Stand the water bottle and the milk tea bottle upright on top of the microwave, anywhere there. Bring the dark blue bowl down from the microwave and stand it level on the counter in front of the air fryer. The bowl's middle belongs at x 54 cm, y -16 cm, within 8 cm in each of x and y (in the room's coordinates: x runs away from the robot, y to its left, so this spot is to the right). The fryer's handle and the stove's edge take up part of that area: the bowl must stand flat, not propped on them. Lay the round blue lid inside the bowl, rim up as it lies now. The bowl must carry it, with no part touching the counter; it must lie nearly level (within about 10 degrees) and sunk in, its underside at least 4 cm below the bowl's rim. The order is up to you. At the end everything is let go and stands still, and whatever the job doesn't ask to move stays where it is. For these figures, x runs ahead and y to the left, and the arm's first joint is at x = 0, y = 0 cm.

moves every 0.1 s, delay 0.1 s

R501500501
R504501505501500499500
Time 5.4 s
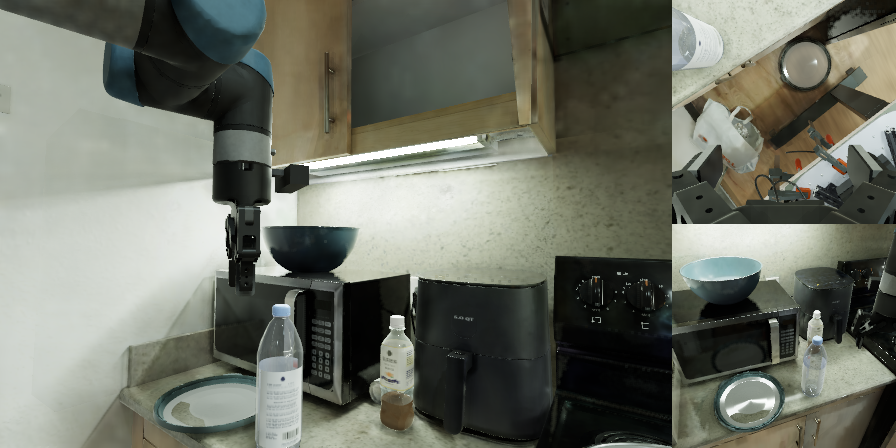C497 R469517365501600500537500407085

R509503510502499498500
R514506515504498497500
R519508519505498497500
R522510524506497496500
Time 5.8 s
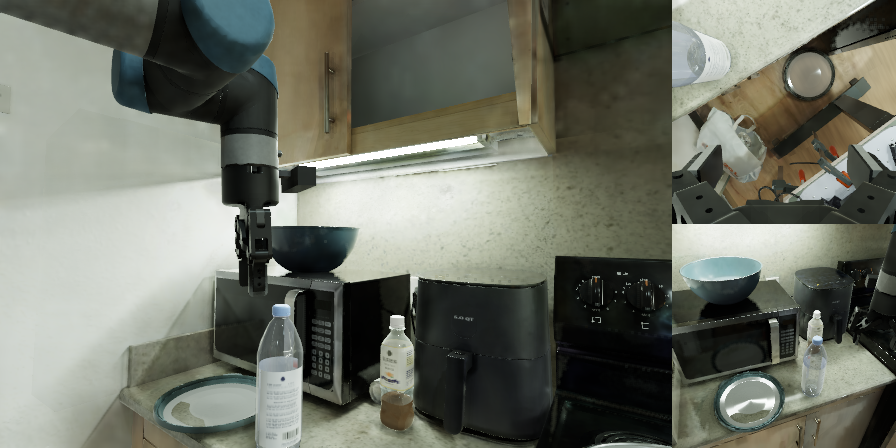C497 R473517369504600504538502408085

R526511528507497495500
R529513531508496494500
R531513533509496494500
R533514534509495493500
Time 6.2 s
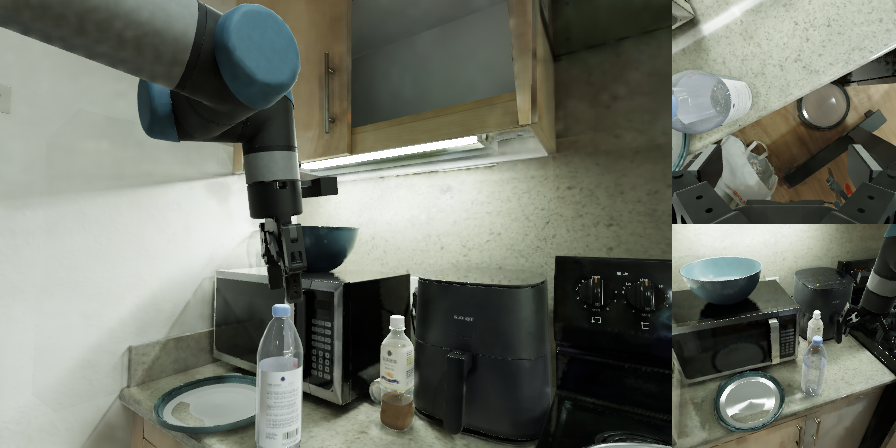C497 R483520380511598514542508410085

R534514535509495492500
R535515536510495491500
R535515536510495490500
R534515536511494490500
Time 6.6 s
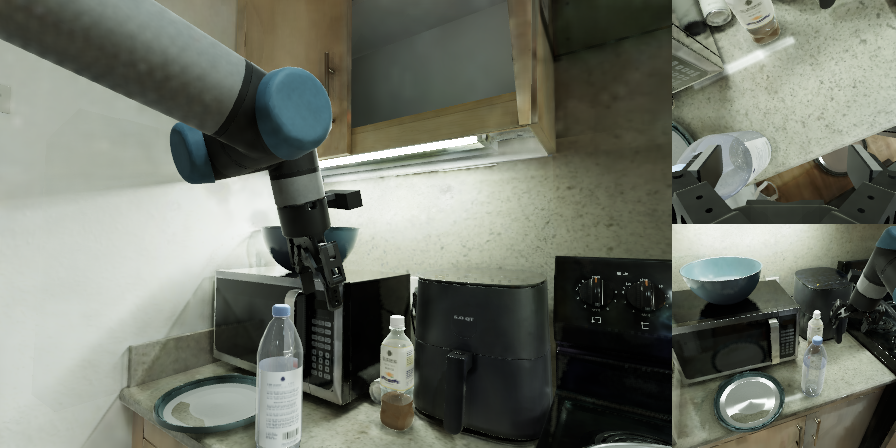C497 R496524393521594527549514414085

R533514534510494489500
R531513533511494489500
R529513530510494488500
R527513528510493488500
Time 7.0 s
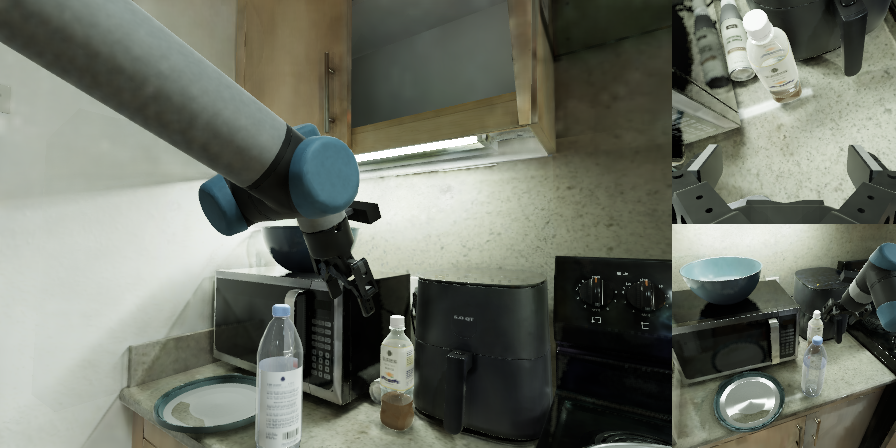C497 R509528406533585542558517420085

R524512526510493487500
R521511523510494487500
R518510520509494487500
R515509517508494488500
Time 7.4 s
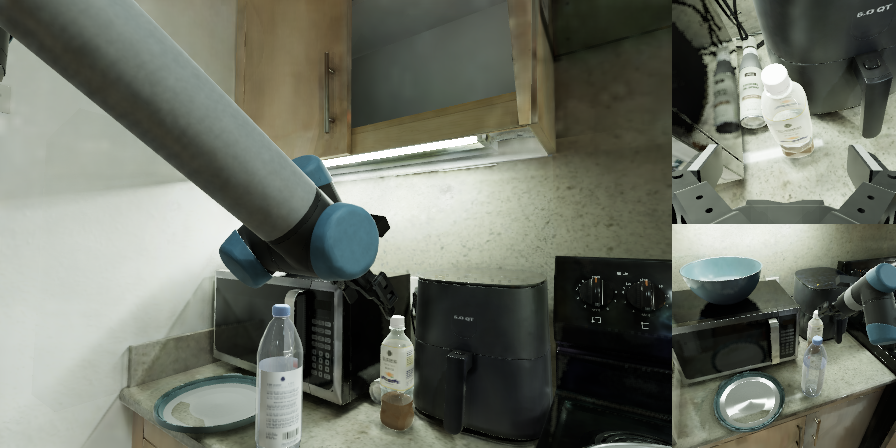C497 R518530416542571556567516428085

R512509515508494488500
R509508512508495488500
R507507509507495488500
R504506507506495488500
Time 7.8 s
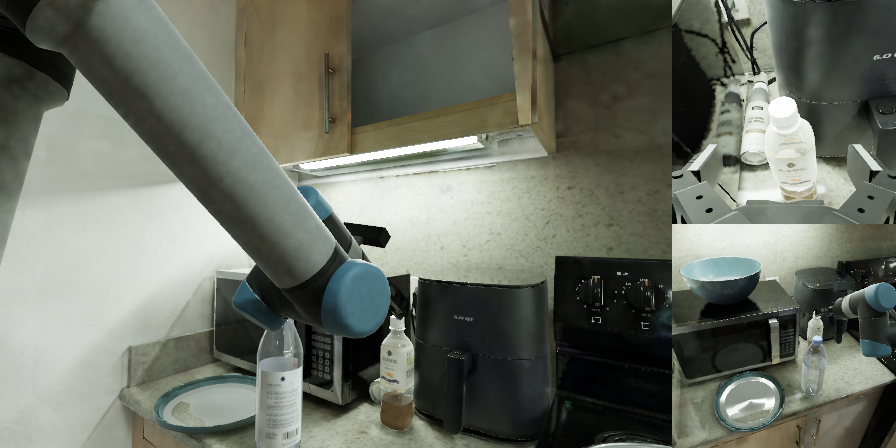C497 R522532421549557566575512435085

R502506505506496489500
R500506503505496490500
R499506501505497491500
R499505501504497492500
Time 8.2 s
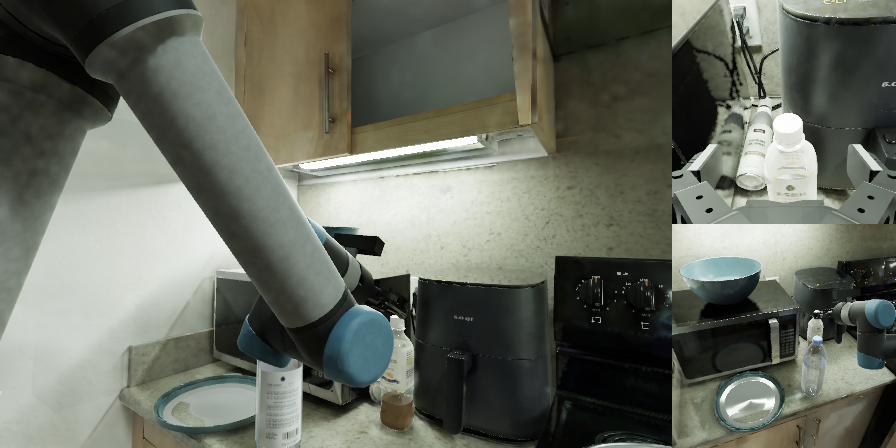C497 R523532424553544573579505439085

R498505500503498493500
R498505499502498495500
R498505499501499497500
R499504499
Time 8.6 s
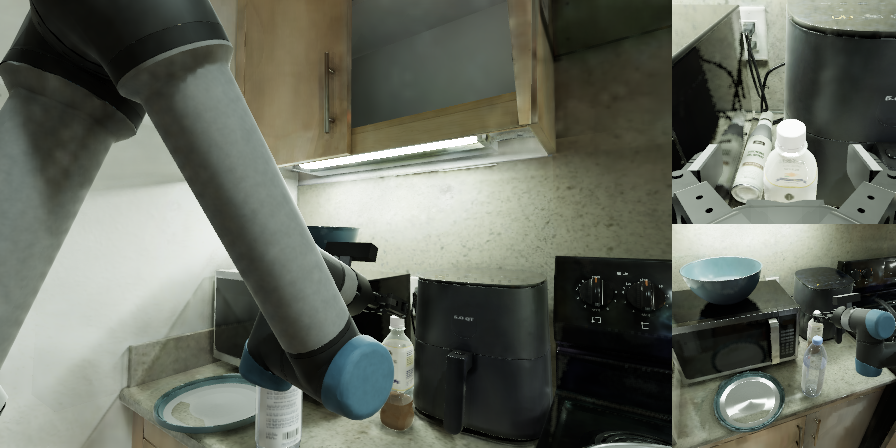C497 R523532424554536576581500442085

R499504499
R499504499
R499503499
R499502499
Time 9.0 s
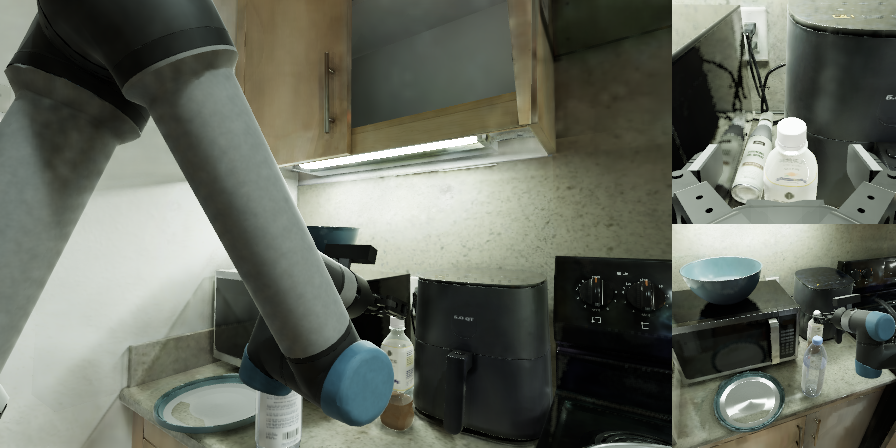C497 R523533424554535576581500442085

hold
hold
hold
hold
R504502502500499499460
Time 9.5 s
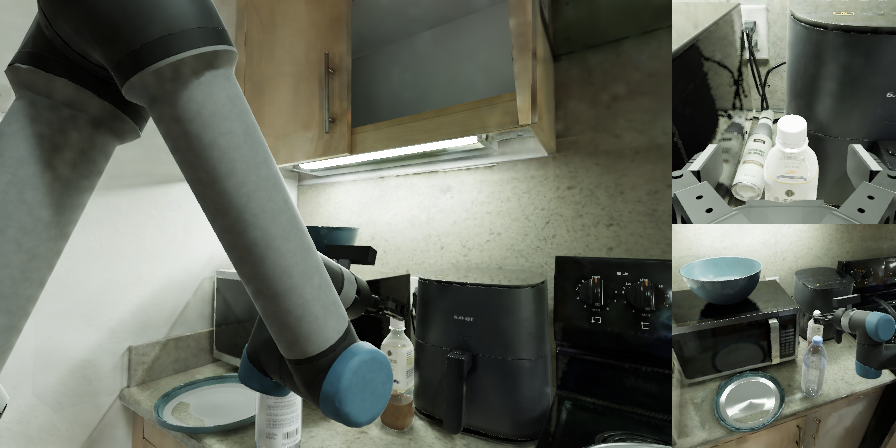C497 R522533424554536576581500442085

R507503504500499499460
R510505507500500499462
R511505509500501500478
R511506511500500500493
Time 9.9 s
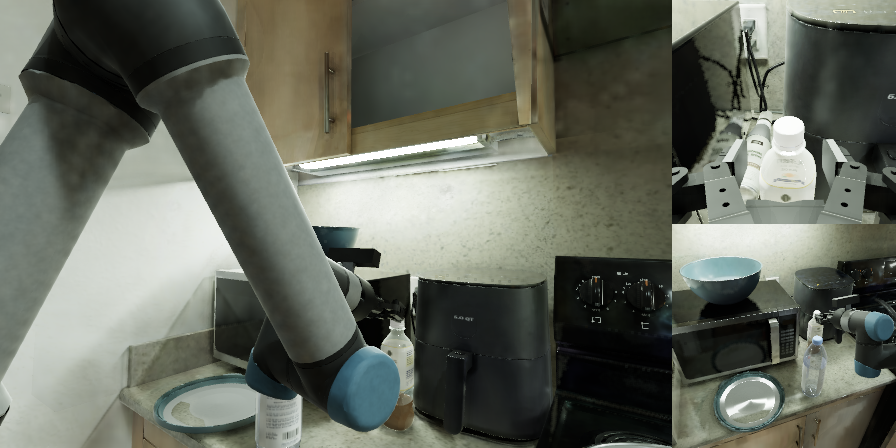C497 R525535425554535576582499442048

R510505512
R509505513
R509505513
R508506513
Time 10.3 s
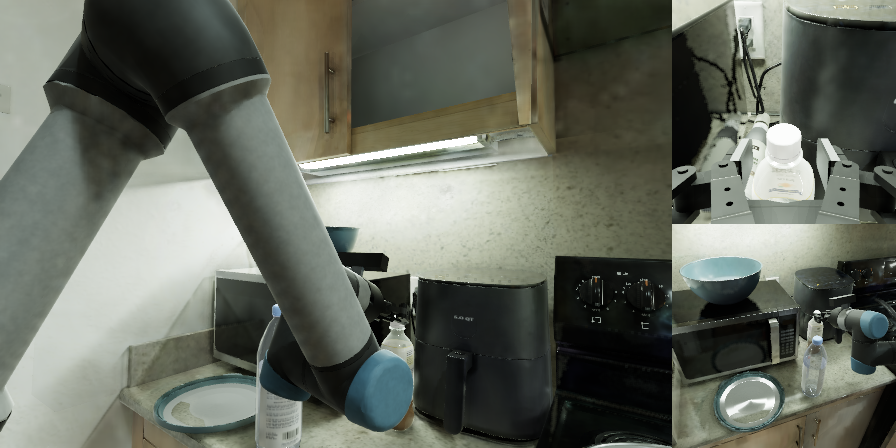C497 R529537429554535576582499443045

R508506513
R507506513
R506505512
R504504509
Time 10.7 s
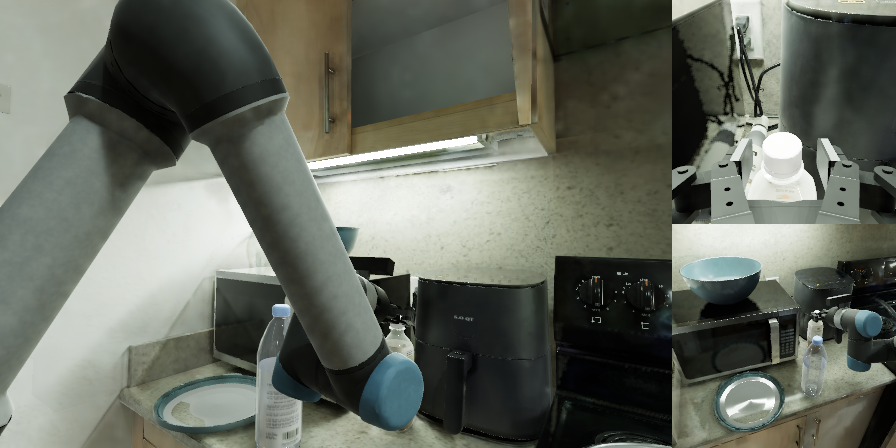C497 R532539433554535576582499443045

R503503507
R502502505500500500460
R501501504500500500460
R500500502500500500460
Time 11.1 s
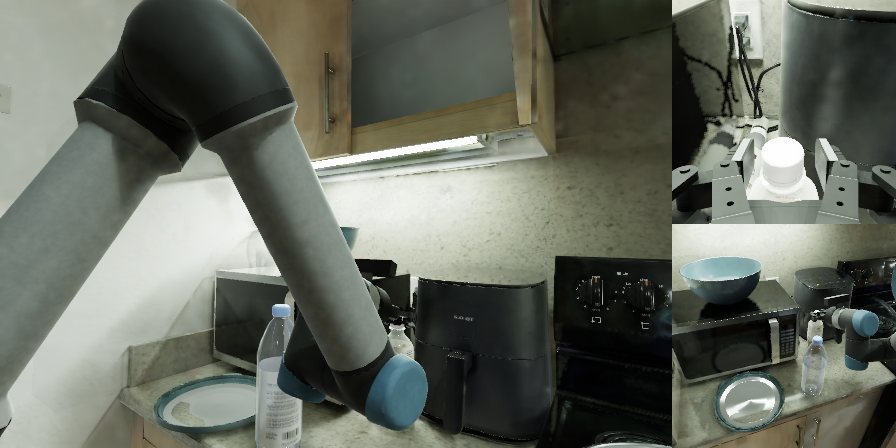C497 R533539435554535576582499442035

R499500502500500501472
R499500502500500501473
R499500501500500500473
hold
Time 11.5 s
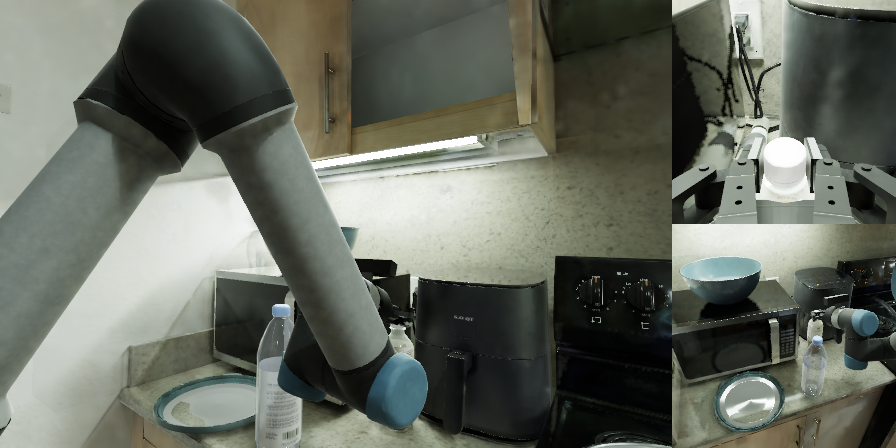C497 R533539436554536576582500442027

hold
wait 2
R501496500
R501491499
R502481499
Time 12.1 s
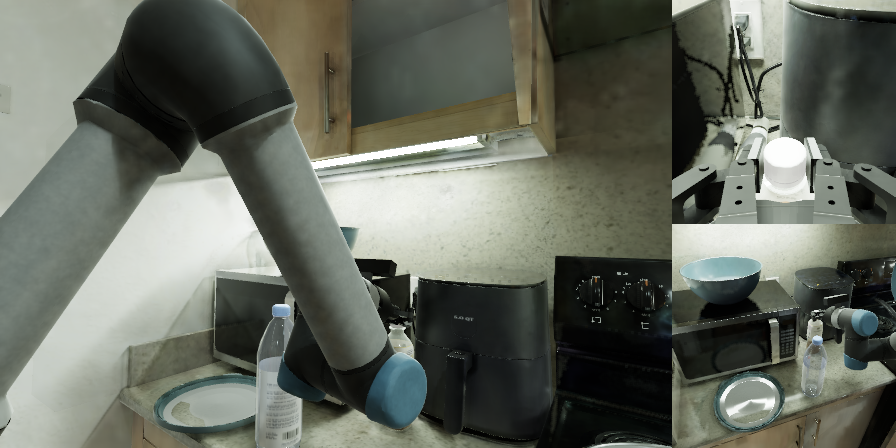C497 R533539436554536576582500442027

R503472498
R503473498
R503479498
R502488499
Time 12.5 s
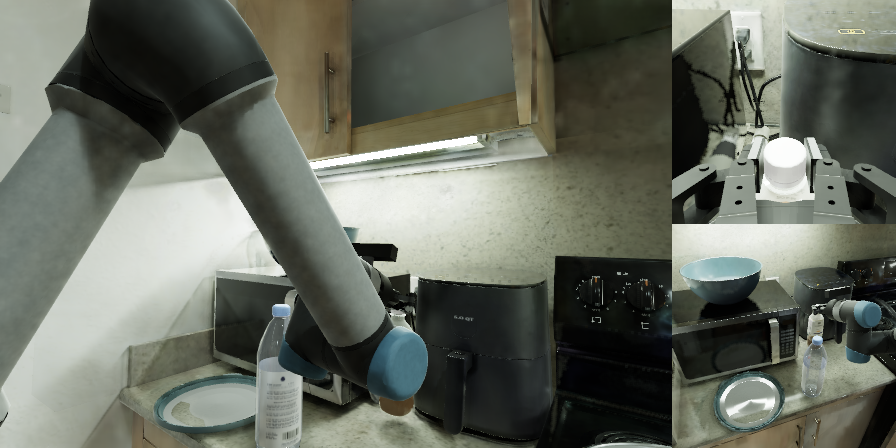C497 R533532435554536576582500443027

R502492499
R502495499
R502495499
R502496499
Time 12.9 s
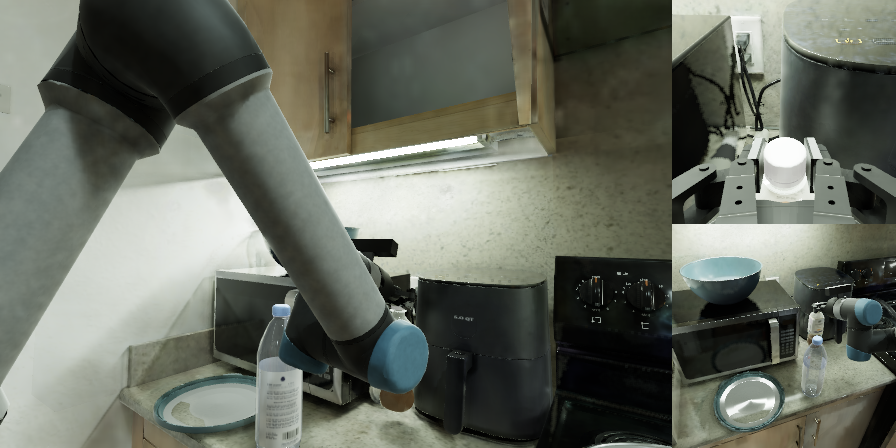C497 R533530435554536576582500443027

R501497499
R501498499
hold
hold
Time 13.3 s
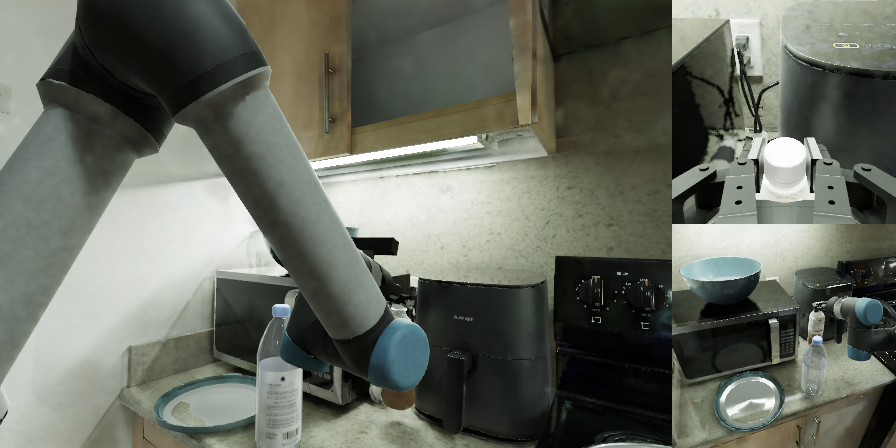C497 R534530435554535576582499442027

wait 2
R498494501
R497488502
R493471504500499500490
R490459505500498500490
R487445507501497500490
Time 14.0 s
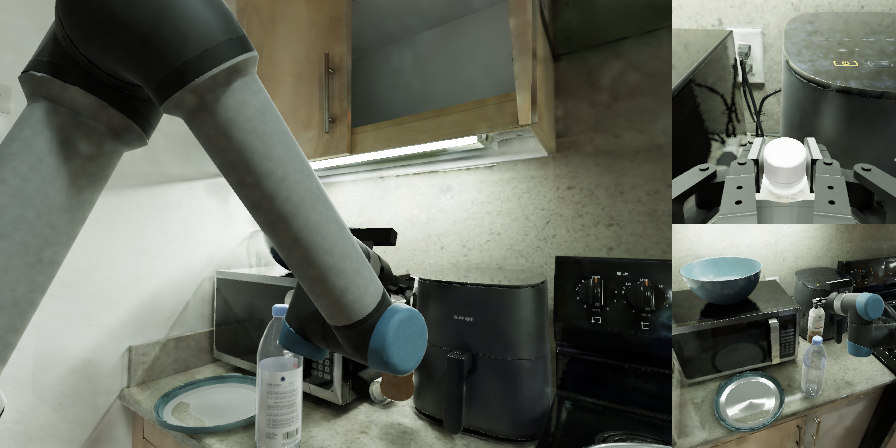C497 R533523436554535577582499443027

R486442508500497500490
R484439508500497501490
R484439508500497501490
R484439508500497500490
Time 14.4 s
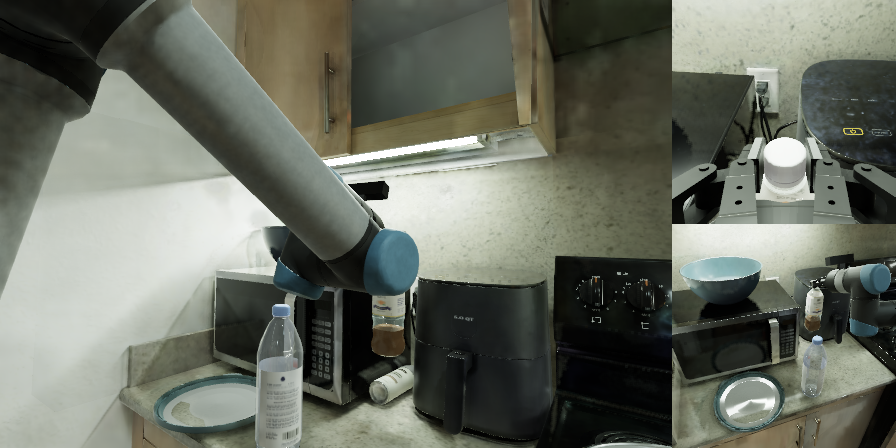C497 R528502438551535578584500446027

R484439509500497500490
R484440508500497500490
R484440508500497500490
R486448510500497500490
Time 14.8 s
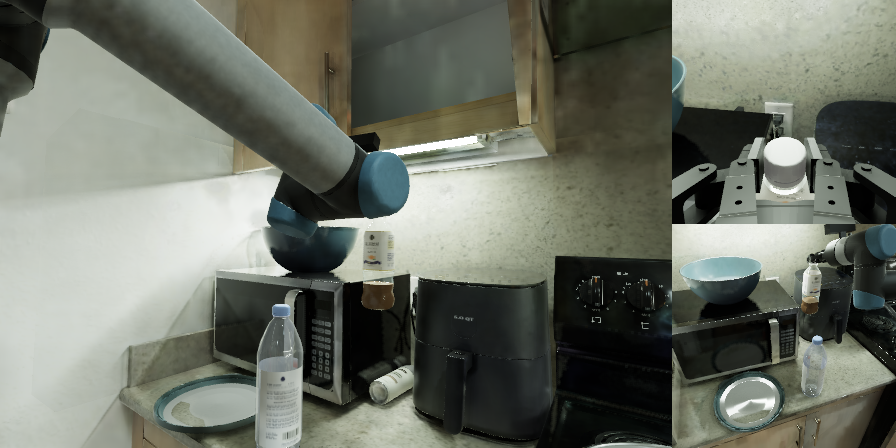C497 R523479440548535580586500449027

R487456513
R492476515
R494488516
R496498517
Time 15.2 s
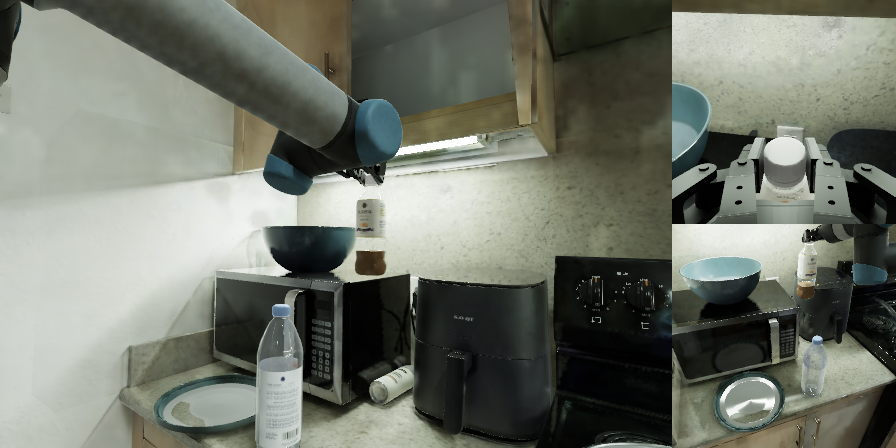C497 R520465445547535581587500450027

R497501517
R498504518
R499505518
R498505518
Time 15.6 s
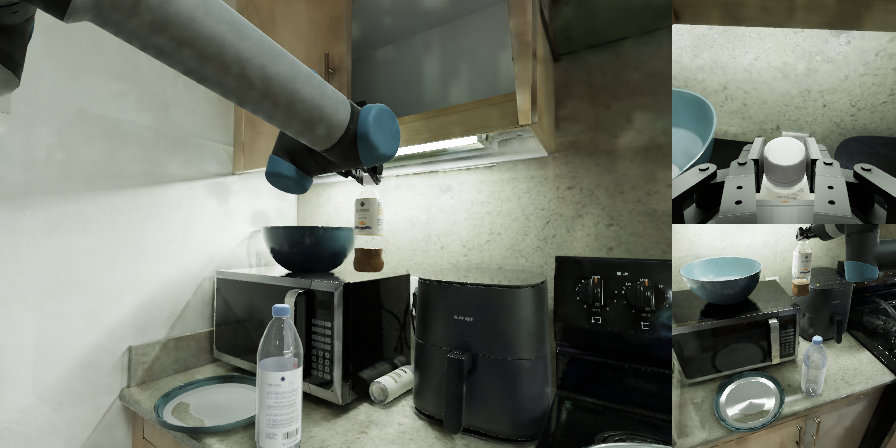C497 R519464450547535581587499450027

R498505518
R498506518
R498505518
R498506518
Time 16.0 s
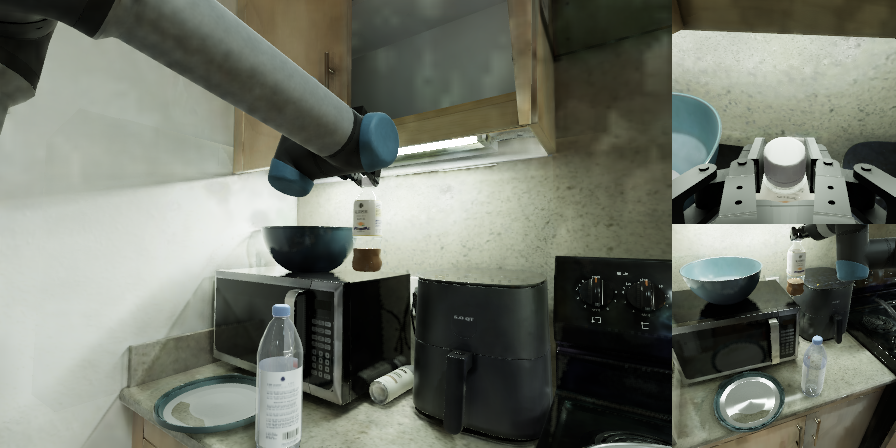C497 R519464456547534581587499450027

R498506518
R499506518
R498506518
R498506519
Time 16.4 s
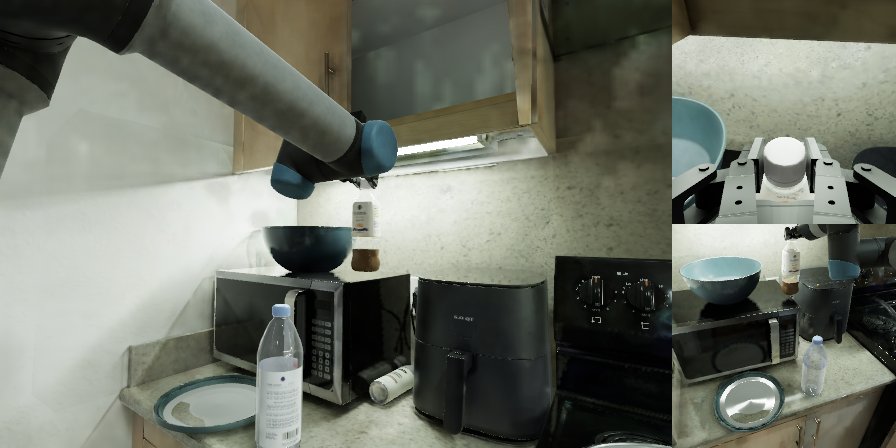C497 R518464461547534581587499450027

R498506519
R498506519
R498507518
R498509518
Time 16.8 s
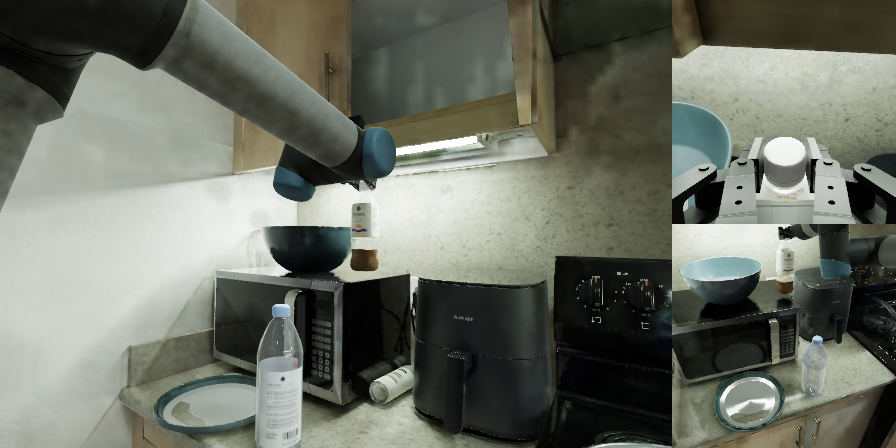C497 R518465467547534581587500450027

R499512515
R498515513
R499514508
R499511505
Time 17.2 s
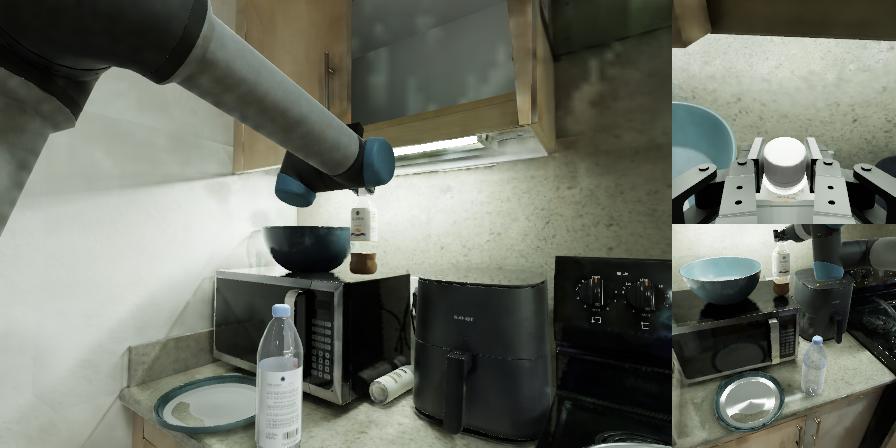C497 R518467471547535581587500450027

R499508503499499501518
R499507503499499501518
R499507502499499501518
R500506502500500500511
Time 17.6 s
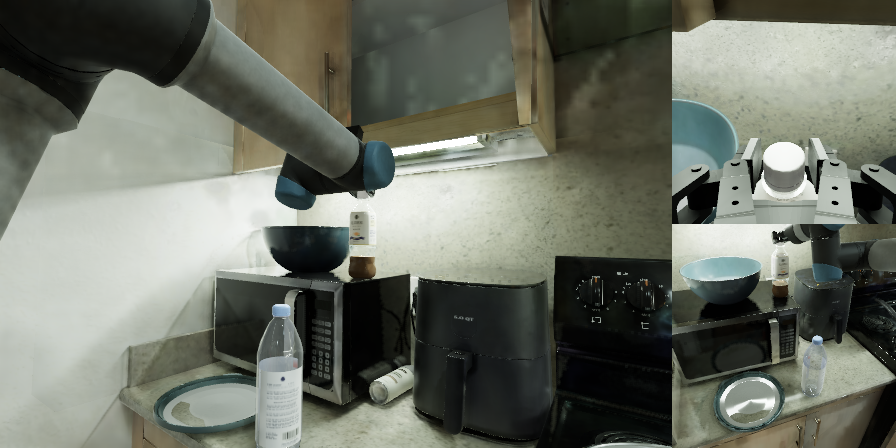C497 R517468472546535582587500451039

R501506502
R501504501
R500503501
R500502500
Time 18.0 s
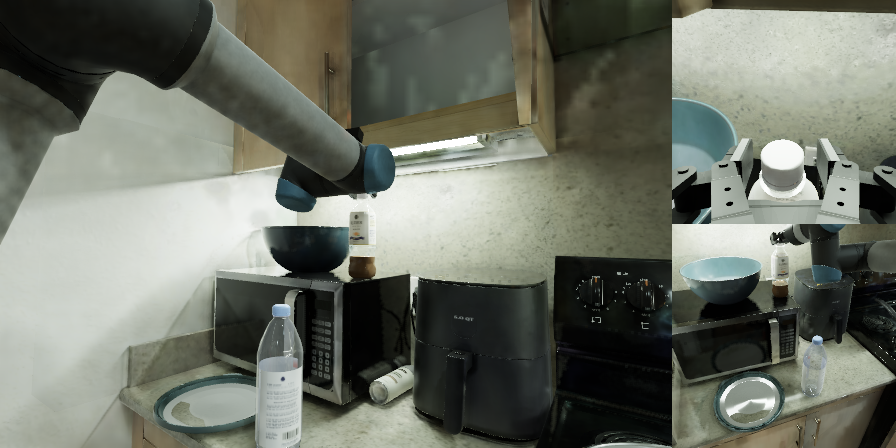C497 R518469472546535582587500451045

hold
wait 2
R498498497
R496495494
R492488485
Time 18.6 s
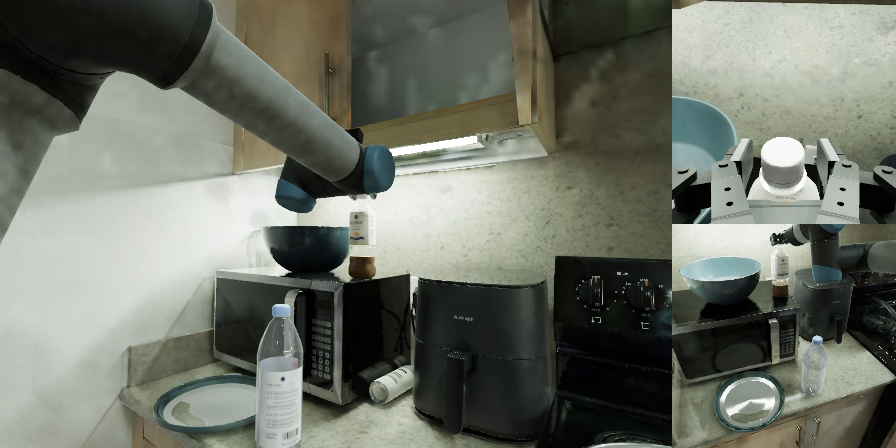C497 R517469472546535582587500451045

R488482477
R487478471499502501500
R487478471498504502500
R492483478498504502500
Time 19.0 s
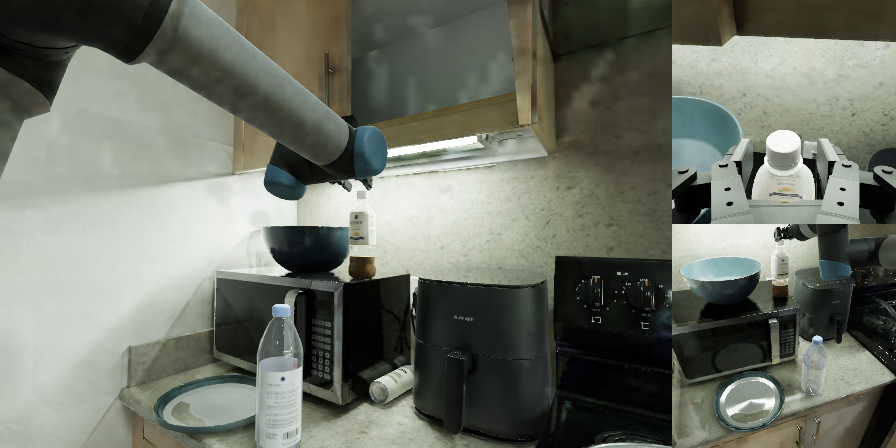C497 R513464464547536581587500450045

R493488485498503501500
R497494493
R498496496
R499497499
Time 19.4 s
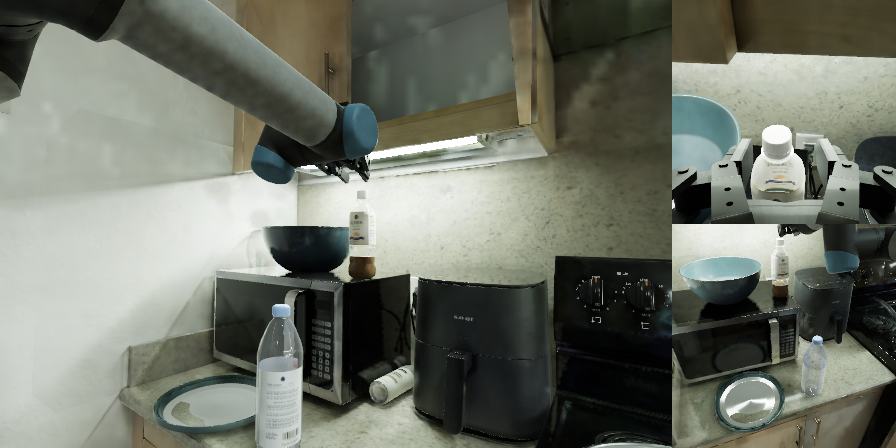C497 R512461460549539578585500447045

R498497499
R499497499
R499498499
hold
hold
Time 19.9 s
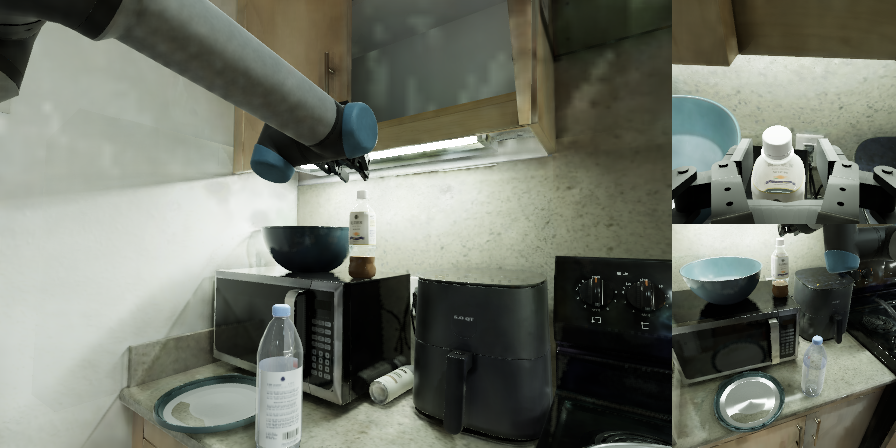C497 R511460459549539578585500447045

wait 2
R496504498
R486516491499502502500
R472532481497505505500
R458548469496508507500
R448561457495509507500
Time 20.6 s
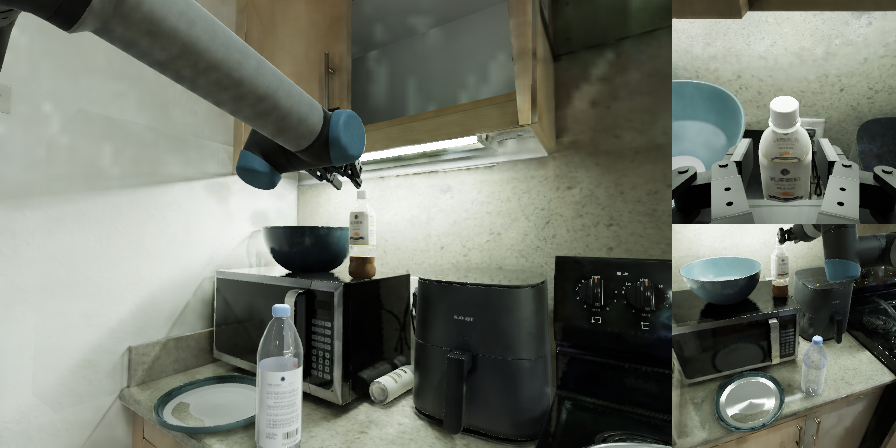C497 R505468455550542575583502444045

R442570445494510507500
R440574435493511506500
R441575427493512505500
R446572424494511503500
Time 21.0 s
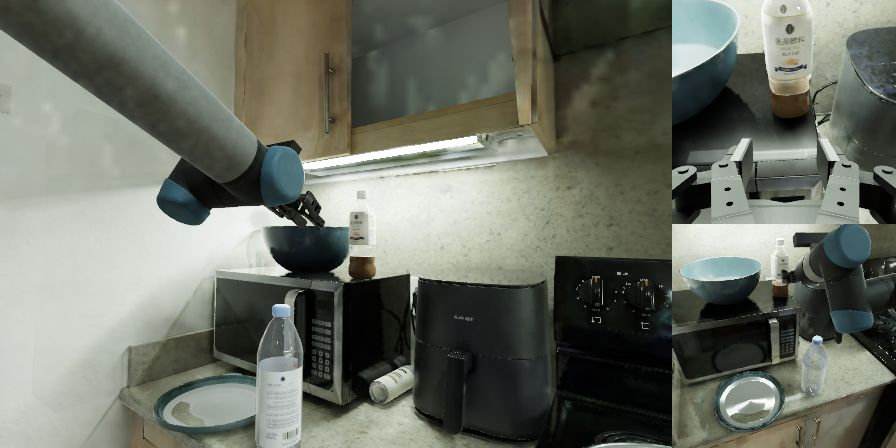C497 R484493435556552564574504433045

R454566425495510502500
R463555432496508501500
R473542445497506500500
R483526465498504500500
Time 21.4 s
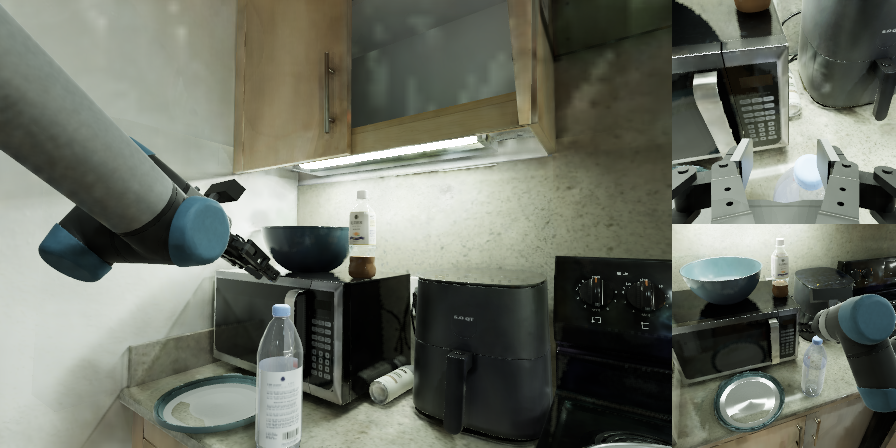C497 R468516408561558554565501424045

R493512485
R498503497
hold
hold
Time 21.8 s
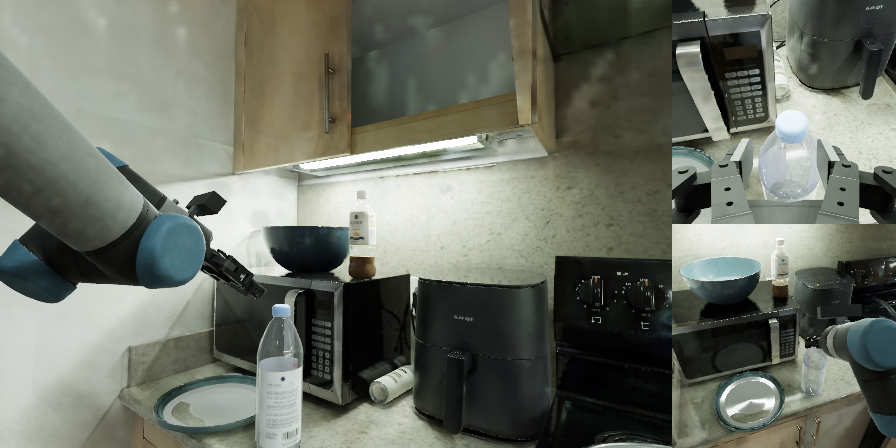C497 R465521402563558551563500422045

hold
R504502501499500500511
R508504503499500500511
R512506505500500500510
R513507506
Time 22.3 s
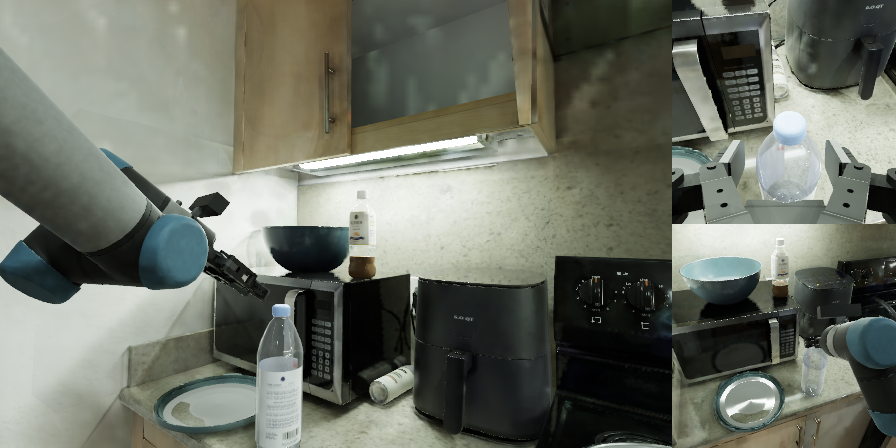C497 R466522403563559551563500422056

R513508507
R513509507
R512509508
R511509508
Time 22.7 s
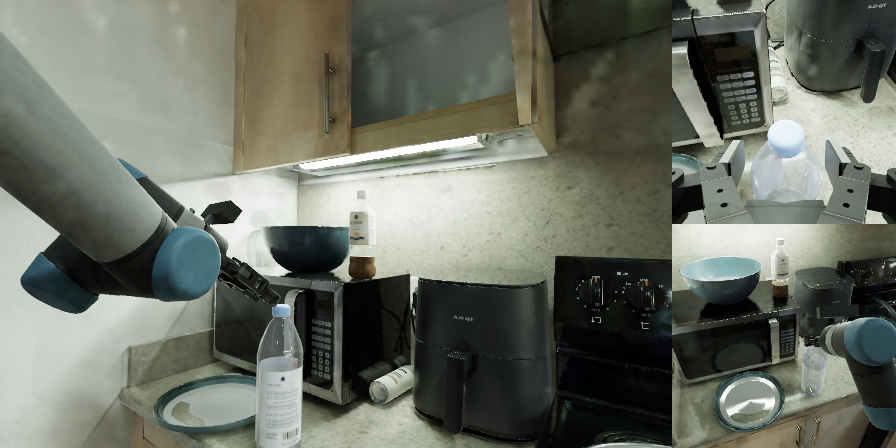C497 R470524405563558551563500422056

R511509509
R511509509
R511508509
R510508508
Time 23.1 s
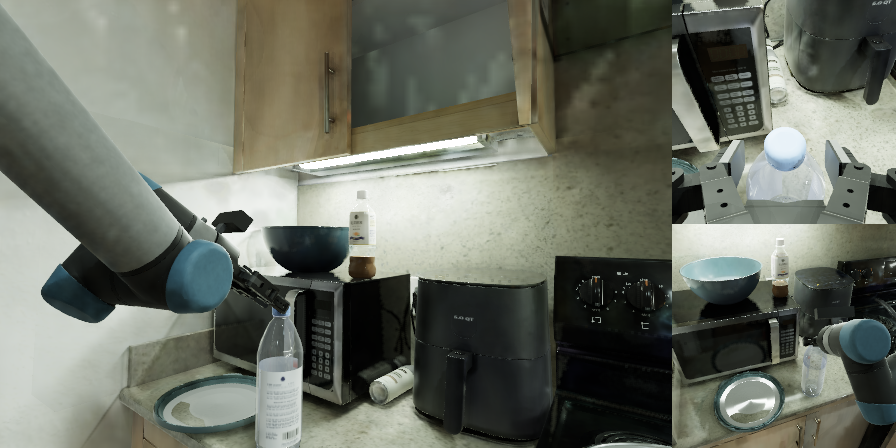C497 R474528408563559551563500422056

R508506507
R507504505
R504502503500500500460
R503501502500500500460
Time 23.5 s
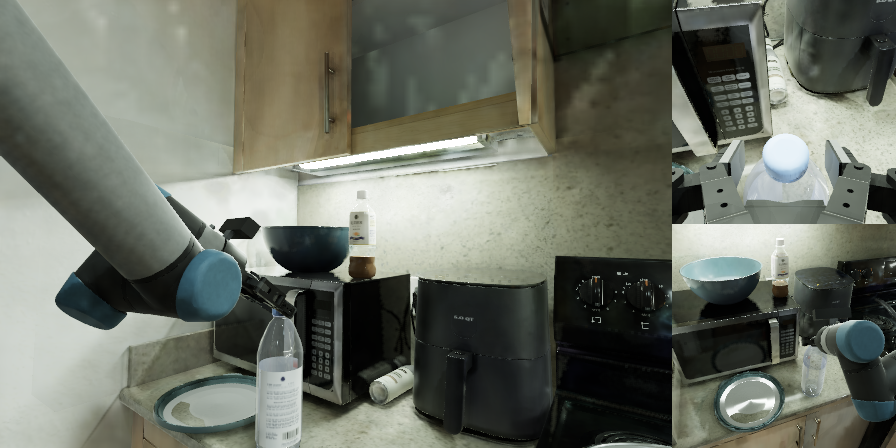C497 R476530410563559551563500422055

R501500502500500500460
R502499501500500500462
R501500501500500500470
R501500501500500500470
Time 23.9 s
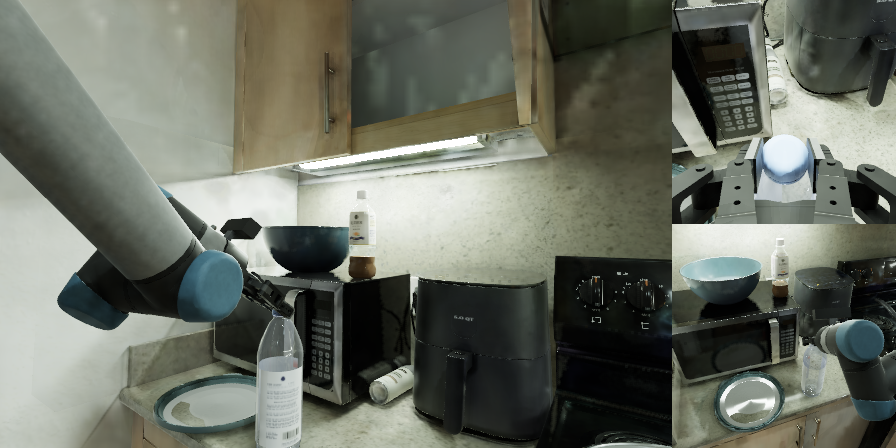C497 R476530410563559551563500423030

R500500501500500500470
hold
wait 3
R500495500
R500491500
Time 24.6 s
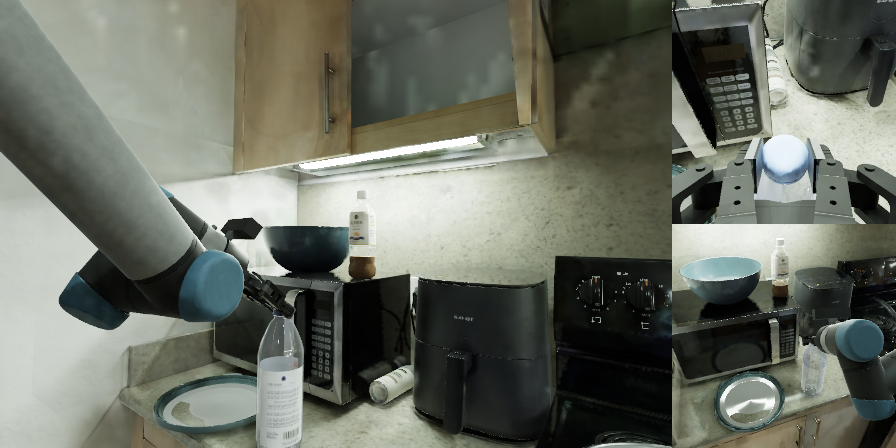C497 R477530410563559551563500423030

R500480500
R500474500
R500475500
R500482500
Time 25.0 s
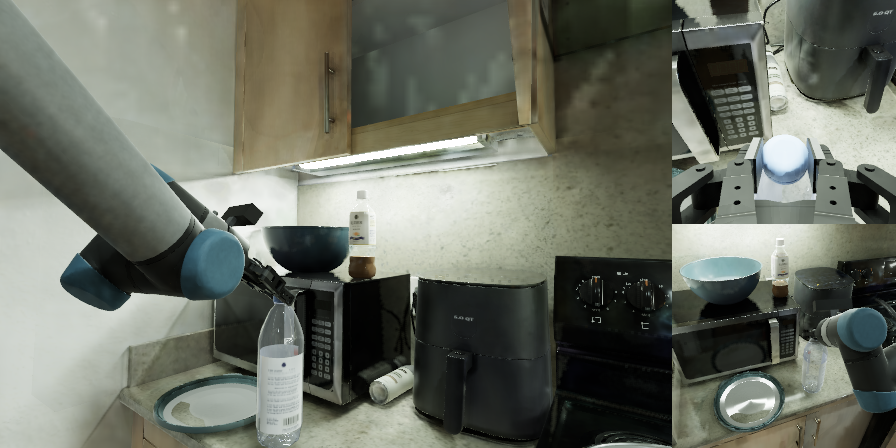C497 R477523410563559551563500423030

R500491500
R500495500
hold
hold
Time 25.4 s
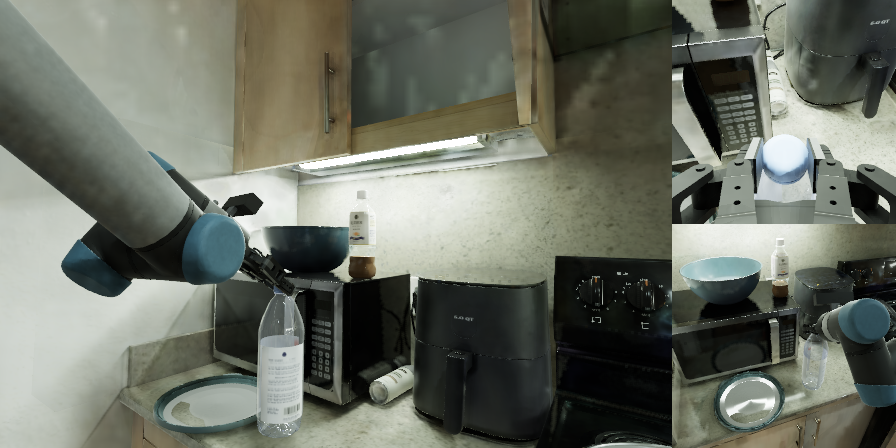C497 R477520410563559551563500423030

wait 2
R502494502
R503488504500499500490
R507473509500497499490
R511461513500495499490
R514449517500494500490
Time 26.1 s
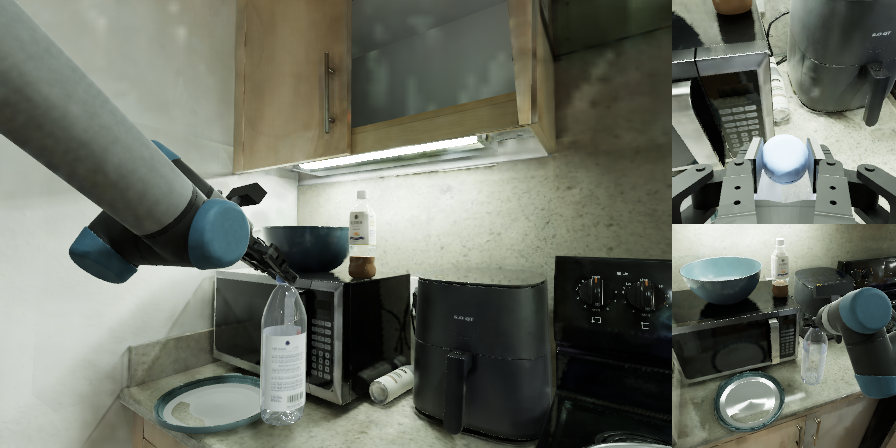C497 R478514412562558553565500424030

R515445518500494500490
R516442519500494500490
R516442520500494500490
R516443520500493500490
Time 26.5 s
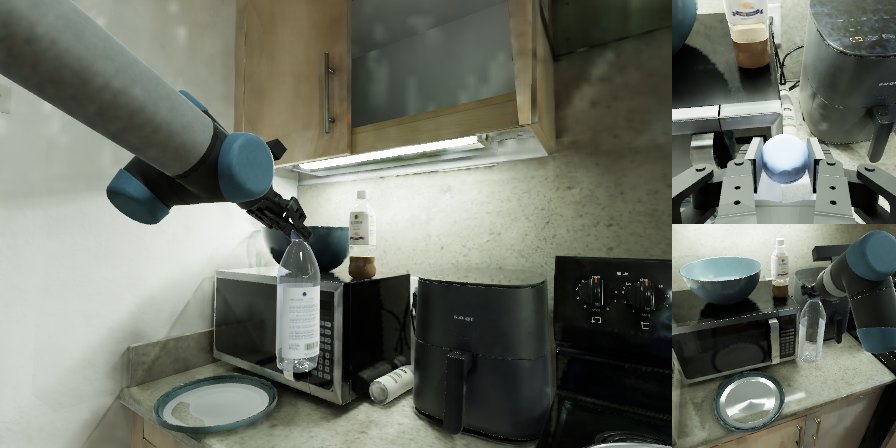C497 R484494419557558557571500429030

R516443520500493500490
R517444519500494500490
R517444520500494500490
R516448520500494500490
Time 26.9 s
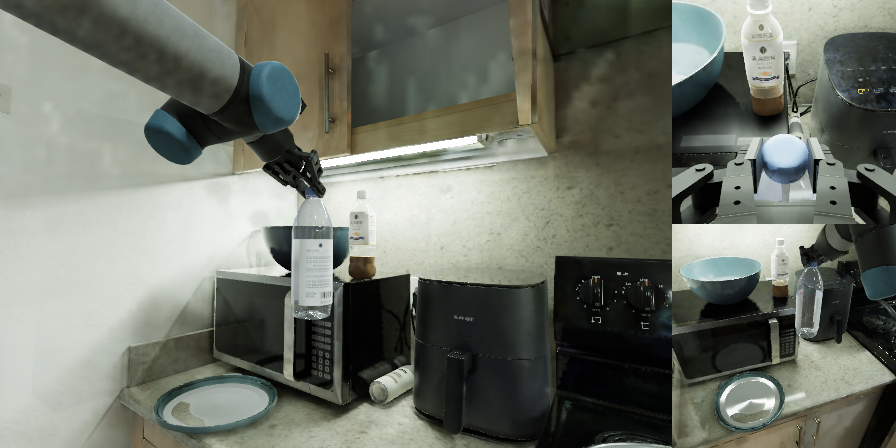C497 R489472426552558562577500436030

R515451520500494500490
R512469518499496500490
R509485516
R506497515
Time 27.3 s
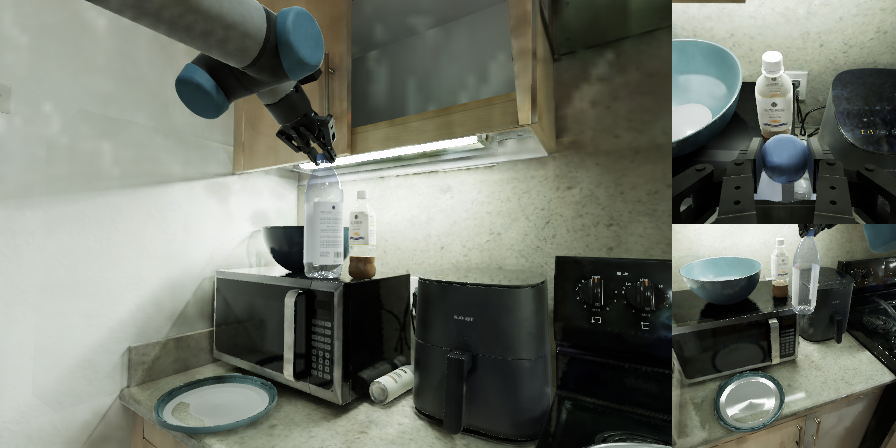C497 R494456433548558566581500441030

R505497514
R504500515
R504502516
R504504517
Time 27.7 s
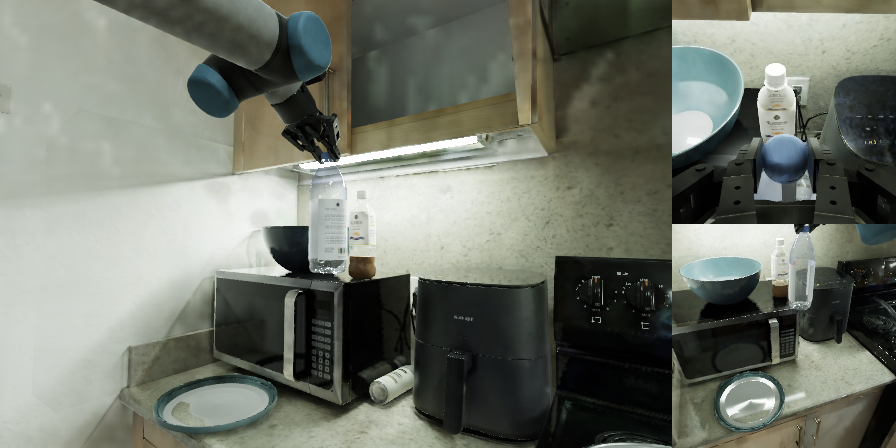C497 R496454438548558565581500441030

R504504517
R503504517
R503503517
R503503516
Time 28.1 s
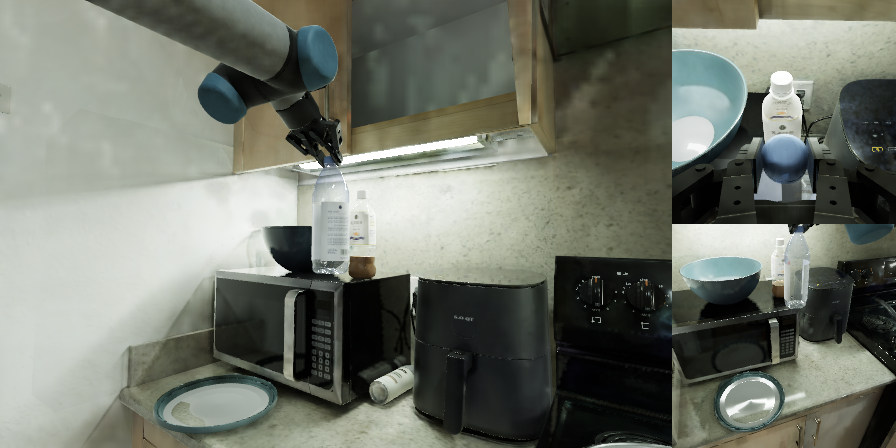C497 R497455443548558565581500441030

R503503516
R503503517
R503503517
R504504517
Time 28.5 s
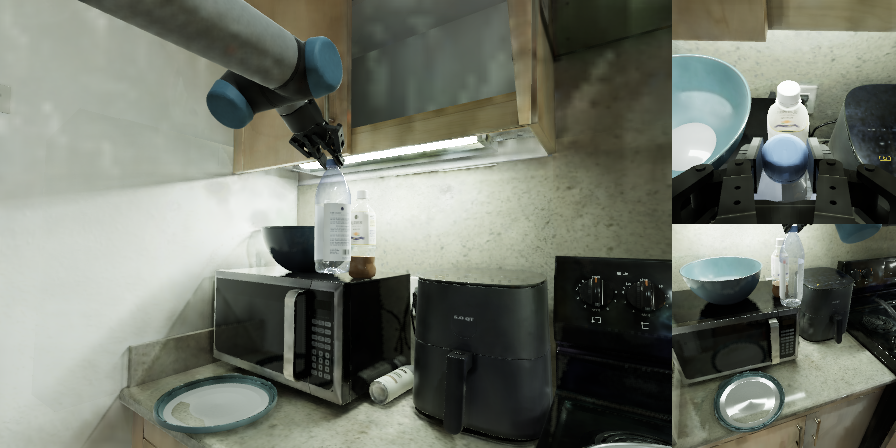C497 R498455449548558565581500441030

R503504517
R503505517
R503505517
R503509514
